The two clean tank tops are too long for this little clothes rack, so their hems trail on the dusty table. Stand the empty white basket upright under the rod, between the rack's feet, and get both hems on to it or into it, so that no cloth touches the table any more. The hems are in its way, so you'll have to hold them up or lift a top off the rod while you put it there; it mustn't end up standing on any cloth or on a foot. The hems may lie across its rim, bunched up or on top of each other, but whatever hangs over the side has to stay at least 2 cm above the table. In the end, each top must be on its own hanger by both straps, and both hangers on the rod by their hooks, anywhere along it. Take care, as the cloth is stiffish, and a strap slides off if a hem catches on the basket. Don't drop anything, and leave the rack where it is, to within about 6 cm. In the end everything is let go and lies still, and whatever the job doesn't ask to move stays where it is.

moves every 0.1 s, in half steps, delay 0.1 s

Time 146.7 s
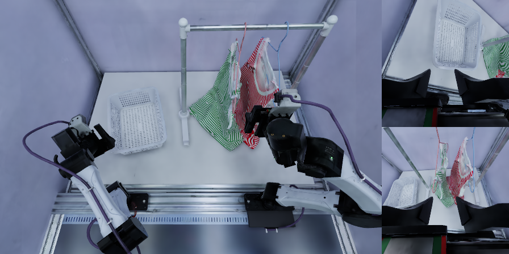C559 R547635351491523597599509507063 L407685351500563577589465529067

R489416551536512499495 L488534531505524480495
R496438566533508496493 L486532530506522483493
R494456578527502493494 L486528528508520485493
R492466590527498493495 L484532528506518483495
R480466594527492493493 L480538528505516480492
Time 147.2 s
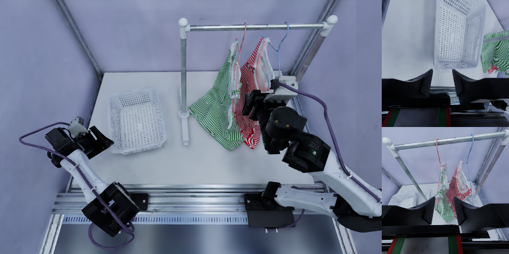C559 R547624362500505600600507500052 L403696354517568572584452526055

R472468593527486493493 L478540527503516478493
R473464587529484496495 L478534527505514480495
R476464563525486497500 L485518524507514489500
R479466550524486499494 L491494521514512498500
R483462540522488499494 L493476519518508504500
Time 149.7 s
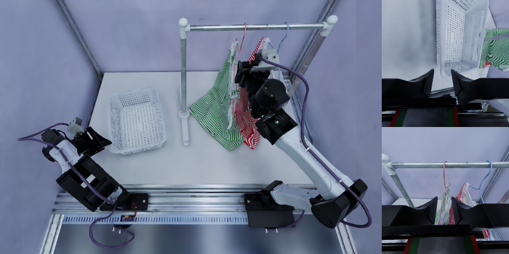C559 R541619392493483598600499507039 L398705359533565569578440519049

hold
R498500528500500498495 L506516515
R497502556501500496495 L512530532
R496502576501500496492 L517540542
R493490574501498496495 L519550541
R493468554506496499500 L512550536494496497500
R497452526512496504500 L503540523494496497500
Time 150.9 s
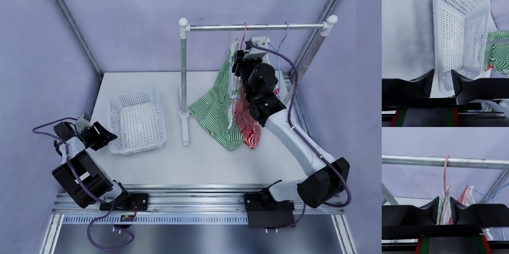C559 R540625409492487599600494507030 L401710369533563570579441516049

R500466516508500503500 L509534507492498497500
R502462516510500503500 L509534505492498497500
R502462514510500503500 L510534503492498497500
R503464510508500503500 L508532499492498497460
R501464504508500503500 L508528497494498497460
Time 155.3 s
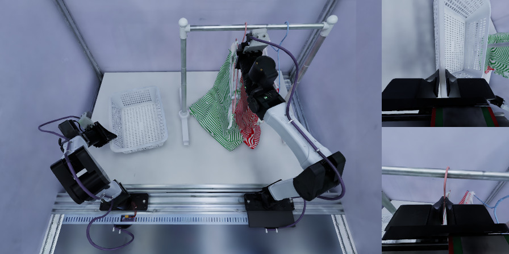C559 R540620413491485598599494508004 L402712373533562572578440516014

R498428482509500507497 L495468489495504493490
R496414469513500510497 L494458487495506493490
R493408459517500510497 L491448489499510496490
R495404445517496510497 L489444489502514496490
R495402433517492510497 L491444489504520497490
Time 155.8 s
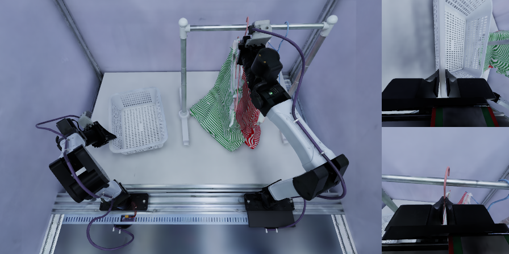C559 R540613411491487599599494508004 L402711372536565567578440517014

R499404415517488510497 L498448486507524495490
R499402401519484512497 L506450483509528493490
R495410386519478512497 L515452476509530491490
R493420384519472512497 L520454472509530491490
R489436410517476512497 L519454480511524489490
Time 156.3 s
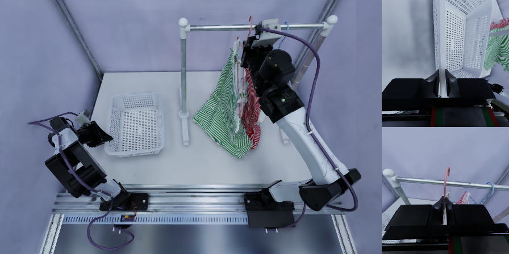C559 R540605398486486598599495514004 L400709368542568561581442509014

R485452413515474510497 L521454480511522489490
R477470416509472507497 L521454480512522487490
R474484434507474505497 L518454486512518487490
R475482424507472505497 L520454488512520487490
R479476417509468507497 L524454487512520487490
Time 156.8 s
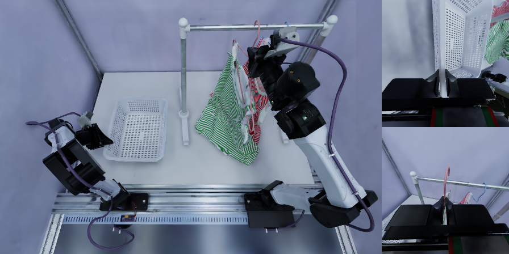C559 R539599383474483595597497526004 L401709364549568554581442499014

R479478429507472507497 L521454493512516487490
R480472421509470507497 L526454489512518487490
R479470417509468507497 L528456489512520487490
R476474432507472505497 L525456495512516487490
R478454435509472507497 L529456496512516485490
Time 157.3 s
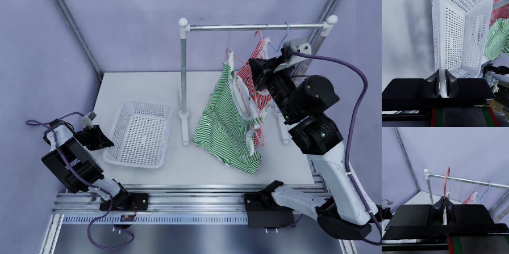C559 R538598369461483590592497539004 L404708361555568549581442490014

R482434437511474507497 L531456496510518487490
R483400443515476510497 L537456497510518487490
R488378450519478512497 L542456499510518487490
R488390464517484512497 L540456499510514487490
R486400480515488510497 L538456501510512487490
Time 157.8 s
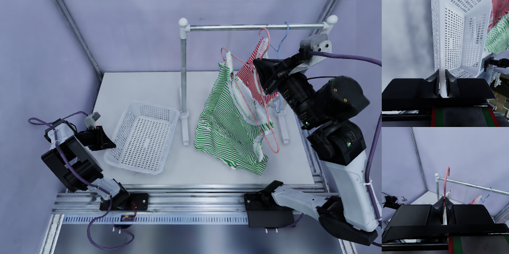C559 R537586359451479585587498550004 L407708359560567544579442482014

R484410486513490508497 L536458501508508487490
R488406486513490508497 L536458501508508487490
R490422485515492508497 L532458500508504487490
R494430483515492508497 L530458500508504487490
R494442487513494506497 L528458500508502487490
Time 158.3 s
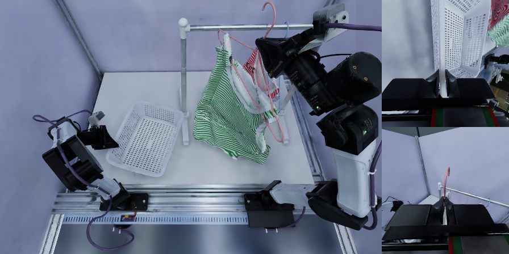C559 R534574360449477583585498552004 L410708359562567541578442477014

R498430482515494508497 L530458500508502487490
R501428480517496508497 L530458500508502487490
R498438484515496508497 L529460498508500487490
R498448486513496506497 L529460498506500487490
R497454490513496506497 L527460497506500487490
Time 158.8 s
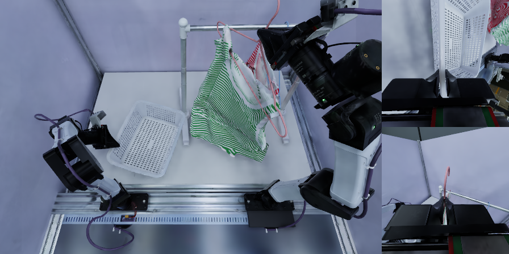C559 R534567360448475582585498553004 L411708360563567540578442475014

R499454490513496506497 L529462498506500487490
R500454488513496506497 L529462498506500487490
R498452486515496506497 L527462497506500487490
R498460486513496506497 L525462497506498487490
R498468488513496506497 L523464497506498487490
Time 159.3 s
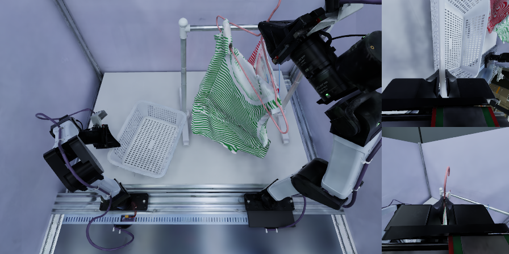C559 R534564360448474581585498553004 L412707360563567539577442474014

R502470488513498506497 L523464497506498487490
R502468488513498506497 L523464497506498487490
R502462486515498508497 L523464497506498487490
R502460484515498508497 L521470497504498486490
R502462486515498508497 L516480498502498488490
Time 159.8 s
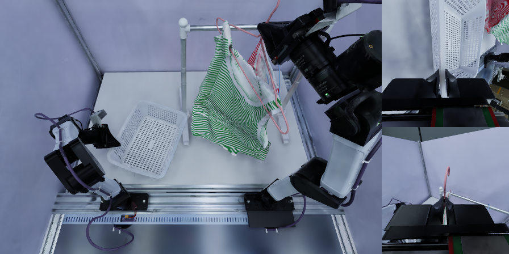C559 R533565360448475582585498553004 L413705359564566541577442473014

R504464488515498508497 L512486502501498490490
R505470495511500506497 L507488505503498492490
R502478496509500505497 L503492506503498494490
R501486496506500503497 L501494506
L497496506
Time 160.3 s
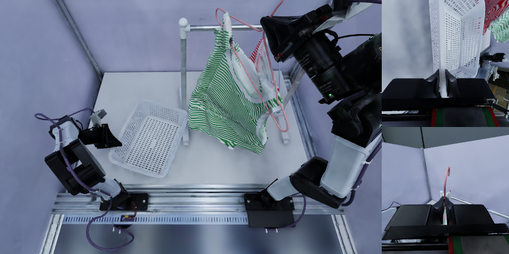C559 R534560358448469580584497554004 L415703359567562541574438474014

L498498504
R498506502 L496500503
R498506502 L496500503
R498506502 L496500503
R500506502 L496500503
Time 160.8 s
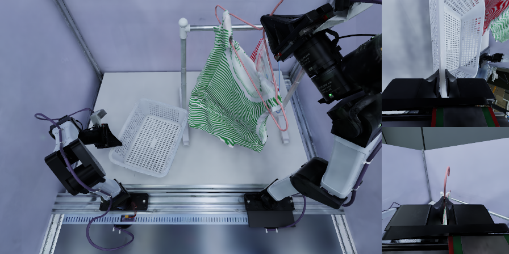C559 R533559358448467579584497554004 L415703359567562541574438474014

R500506502 L496500503
R502504502 L496500503
L496500503
R504498499 L496500503
R502498496 L498502502
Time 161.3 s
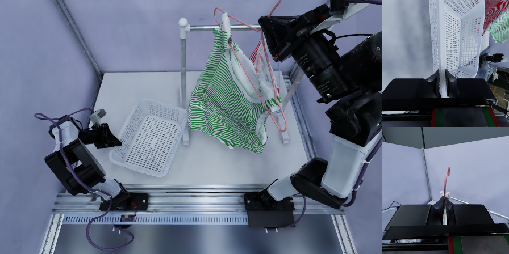C559 R533560359447469579584496554004 L415703359567562541574438474014

R502498496
hold
hold
hold
hold
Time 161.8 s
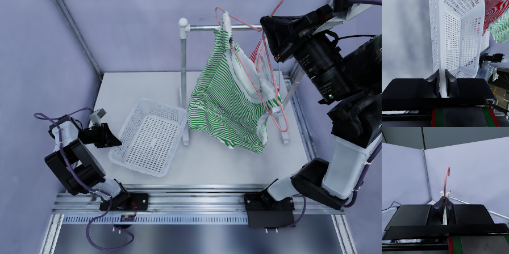C559 R533560358448468579584497554004 L415703360567562542574438473014

hold
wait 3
R496500501 L526500483498496500490
R494500501500504500497 L550496468496492499490
R494500501 L570494457496490499490
R492500503500508500497 L585490448496488499490
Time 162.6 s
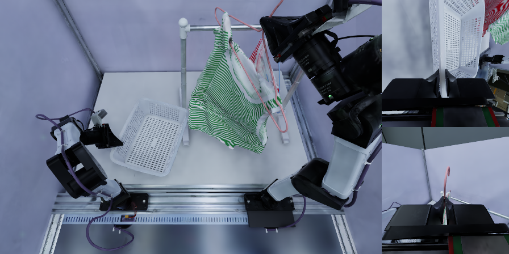C559 R533560357447468579584497554004 L418702358566562543575438475014

R495498505500510500497 L583492450494484499490
R495498505500512498497 L576500455492482499490
R495498507500512498497 L574504459492478499490
R497498506500514500497 L571508463492474501490
R498500502500512500497 L567512468494472501490
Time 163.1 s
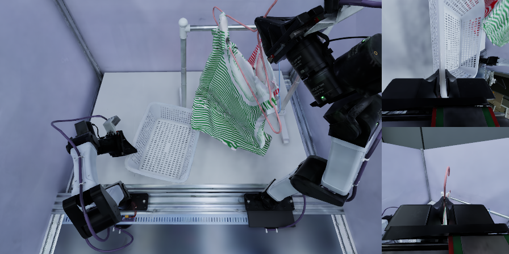C559 R530560357450468580585496552004 L435699348564562546575438479014

R500496502500514500497 L566510474496468501490
R499496504500514500497 L561512484496464501490
R500496502500514500497 L555512495498460504490
R498498502500514500497 L554510507501454504490
R498496500500514500497 L555504525508446503490
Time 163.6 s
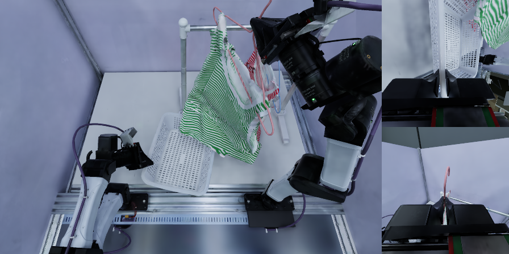C559 R528559356454469583588496547004 L453700334563564544575436484014

R498496504502514500497 L551500541512442502490
R495498505500514498497 L555496556517434496490
R493500505500514498497 L558496564519428492490
R496498501500512498497 L562498566519428490490
R496496499502512498497 L568498563522430489490
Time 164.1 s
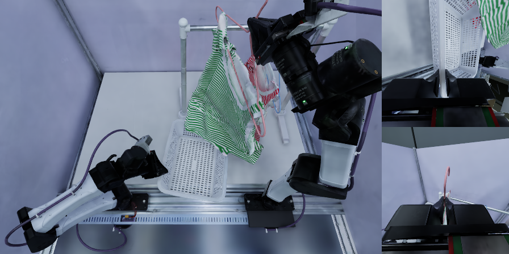C559 R526559356460468586591496541004 L470703326557568546579439493014

R494498503500514498497 L570494564522432485490
R487502504500512498497 L573484562525436481490
R488502502501512496497 L575478558525440481490
R490502503501512496497 L578476554525444481490
R492500501501510496497 L578474550525450481490
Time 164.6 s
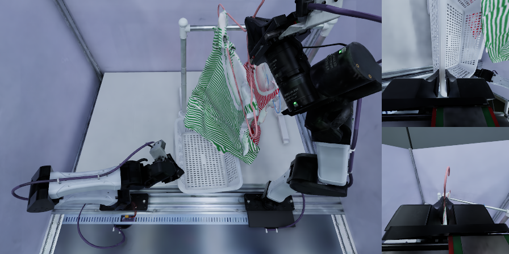C559 R525558355466468588594497535004 L485707327546568557578439510014

R492500503500512498497 L578476548527454481490
R485506504499510496497 L575480546526458485490
R481508504499510494497 L573480546526462485490
R481508504499506492497 L551478543526468487490
R481508504499506492497 L539476539526472489490
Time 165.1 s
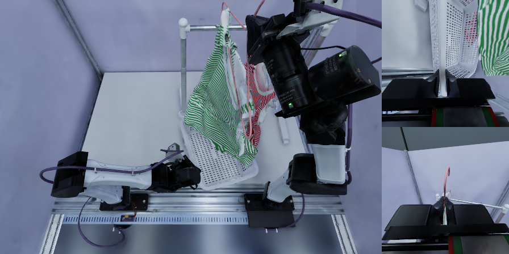C559 R525557355472467590596499529004 L500708329539566564573436521014

R481508504499504492497 L531474538525474491490
R484508502499504492497 L535468541529476492490
R486506500501502494497 L529468540529478494490
R488504500501502494497 L521468539529480494490
R486506500501500494497 L517468539529480494490
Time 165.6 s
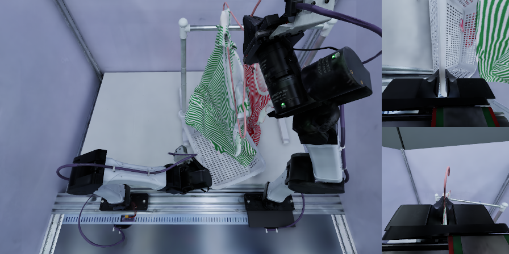C559 R524558355475467591597498526004 L508710329536566566570434528014

R490504499501500494497 L515466538529482496490
R488506498501500494497 L513466538531482496490
R488506500499500492497 L513466538531482496490
R490506501499500494497 L511466538531482496490
L505466539531484496490
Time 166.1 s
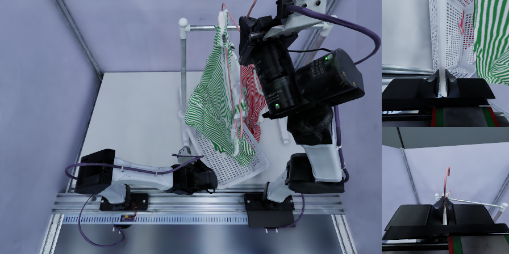C559 R522558355475467591597497525004 L512710329535566567568433530014

L499464538531486496490
L495464538531486498490
L495464538531486498490
L495464538531488498490
L495464540529488498490
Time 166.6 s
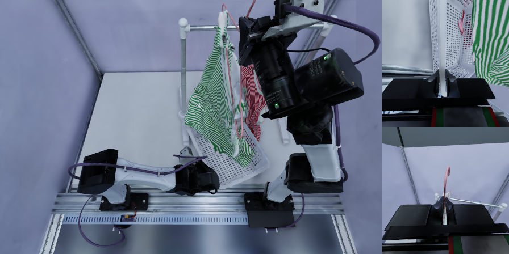C559 R522558355475468591597495525004 L513711329534565568568433530014

L495464540529488498490
L495466540529488498490
L495466538527488497490
L495468536525488495490
L498470532521488495490
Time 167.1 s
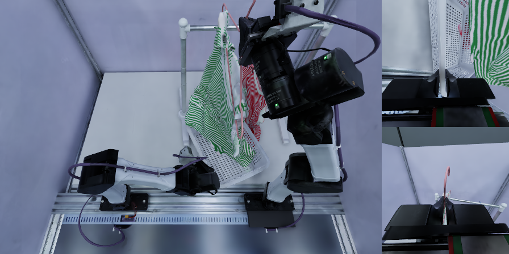C559 R522558355475468591597495525004 L512710330533563570569433528014

L499472526519490494490
L501476520515490494490
L502480516511492493490
L503486510507496495490
L501492504
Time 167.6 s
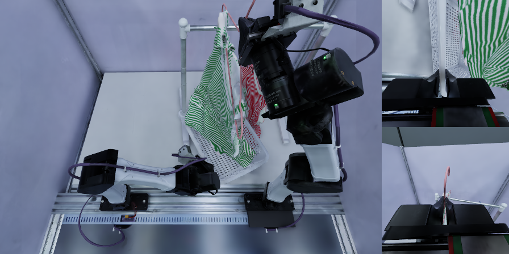C559 R522558355475468591597495525004 L512707333531557577567430525014

hold
hold
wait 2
R502504498 L502502488492504497490
R502508498 L503500478488506496490
R502524498 L504498472487508494490
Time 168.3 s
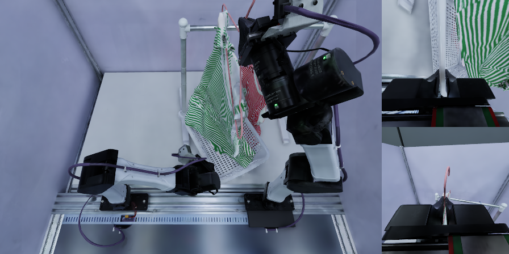C559 R522559355475469591597495525004 L512706334531555578566429524014

R508532499 L506498469483510494490
R516550498501500506497 L504498470485510494490
R525558497500500512497 L503500476484508496490
R527566497500500514497 L500504484488508498490
R524570499500500516497 L500504488488508498490
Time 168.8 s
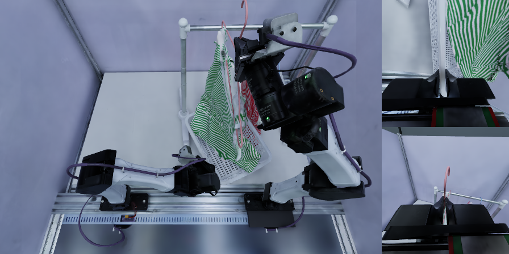C559 R522571355473472592596489525004 L513705331534557575565428524014

R518546502500500516497 L499504490490506499490
R515546506498502514497 L497504494490508499490
R513542508498504514497 L497502496492508499490
R509554509496504512497 L496502498492508499490
R507540509497504510497 L496504498492508497490
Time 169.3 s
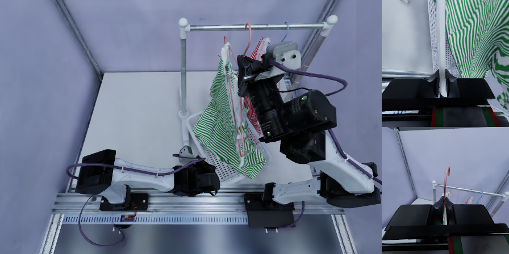C559 R525582354473473592596491525004 L513706330535558574566429524014

R511530509496504512497 L496506499492506497490
R511528509496504512497 L494508501492506499490
R511534509497504510497 L492510501494506499490
R509532507497504508497 L492510501494506499490
R507530509497504506497 L492508501494506499490
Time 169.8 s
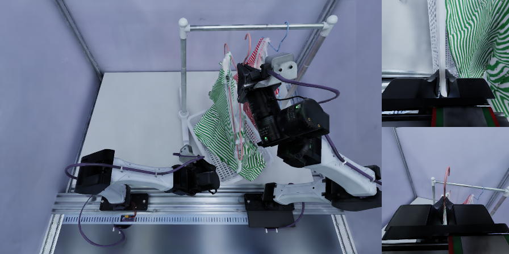C559 R527588355475473593597494524004 L514705331536558573566429524014

R505528509497504506497 L494506501494506499490
R505530509496504503497 L494504501494506499490
R505530509496504503497 L494506501494506497490
R507526509498504504497 L494506499494504497490
R507520509498504504497 L498504500
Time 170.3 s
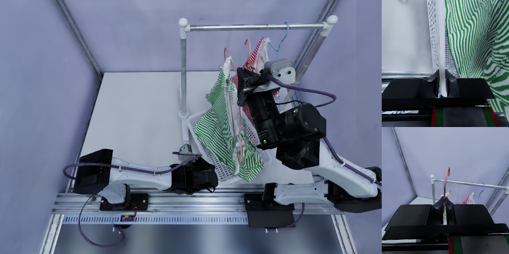C559 R527592355475474593597494524004 L513706331538559571566429524014

R505516509498504504497 L502502498
R503510506
R503510506
R503510506
R501510506
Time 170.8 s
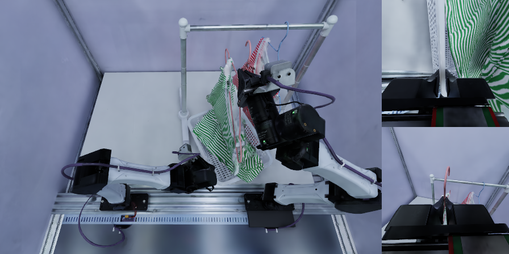C559 R528593355476474594597495524004 L513706331539560570566429524014

R501508504
R502504502
hold
hold
hold
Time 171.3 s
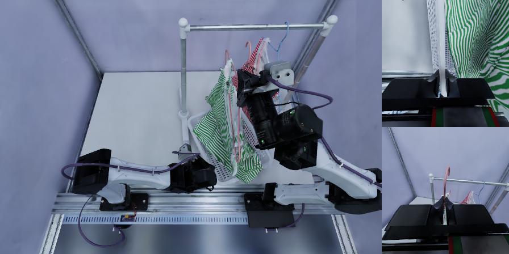C559 R528594356477474594597497522004 L513706331539560570566429524014

hold
R496470498 L496504499502500498490
R495440495 L496506498504500497490
R495440493 L496504498
R497424490504498501497 L501498496505498493490
R489432491503498492497 L502494496507498489490
R489442491503498492497 L502494498507498491490
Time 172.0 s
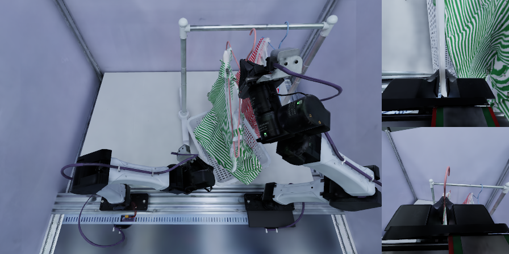C559 R527584356480473594598500521004 L512708331540559570565428524014

R494428487505498493497 L502492496505498491490
R493426489503498490497 L507492495505498491490
R491430491503498490497 L507492493505498491490
R487430490506498489497 L507492493503498492490
R483444492504498484497 L507492493503498494490
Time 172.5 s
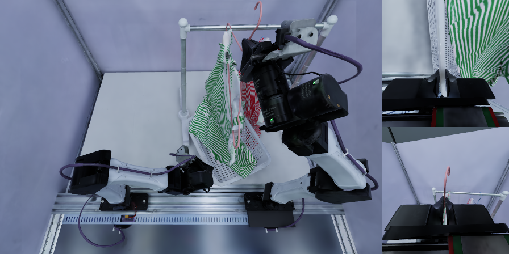C559 R526569355481470594598502521004 L512708331542557571562425523014

R483444492504498484497 L507492493503496494490
R475456493504498486497 L513494494503496494490
R471472494502498484497 L517494492503496494490
R467482494502498484497 L519494492503498494490
R474490495502498484497 L519496494503498494490
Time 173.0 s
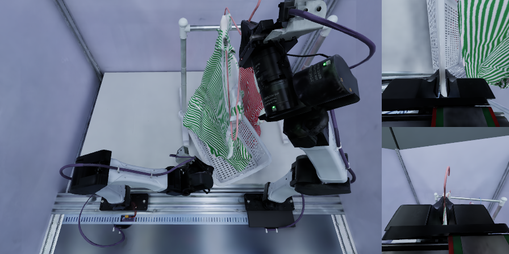C559 R523560355481468593598502521004 L512708331542556571561424524014

R477498493500498486497 L521496493
R481500493502498486497 L523498493
R481498491501498490497 L523500493
R477500493501498490497 L525500493
R475498493501498492497 L529496492504496497490
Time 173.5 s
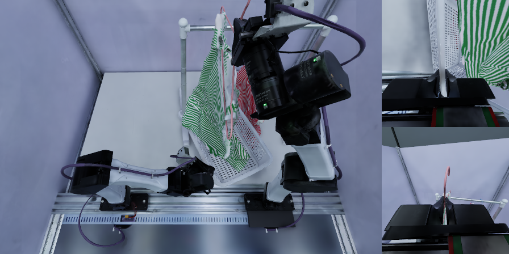C559 R520559355480469593598499521004 L513708330542556571560424524014

R477496493503498492497 L531490492505496495490
R483498492503498490497 L529486494505498495490
R491498493503498490497 L525486495503498494490
R495496491503498492497 L522486499503498494490
R495496493503496494497 L522486499503498494490
